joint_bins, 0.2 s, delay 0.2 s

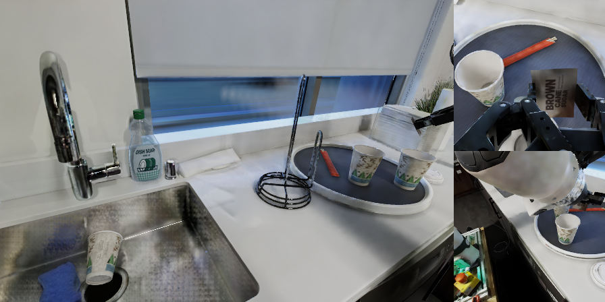R joints -12 -7 -27 -132 64 131 72, 524 -254 218, 71 34 -62, 43 -91 -1, 43. Camera 146 547 392, 84 -36 -41, -37 -93 5

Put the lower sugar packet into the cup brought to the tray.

128 124 127 121 140 132 118 12
